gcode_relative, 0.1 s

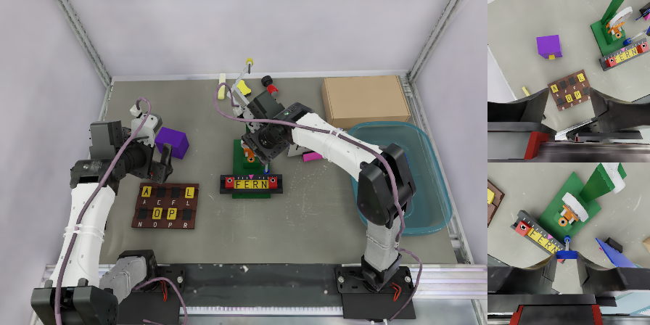R 325 -24 126, 30 28 -91, 69 -73 0, 43. L 265 276 201, 65 -29 -71, -40 -91 0, 91. Camera -167 8 959, 49 4 -87, 1 -100 -4

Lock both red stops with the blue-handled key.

T1 G91 G1 X4.5 Y5.6 Z6.4 A0.0 B0.3 C-1.6 S32.8
T2 G91 G1 X0.0 Y0.0 Z0.0 A0.0 B0.0 C0.0 S91.6
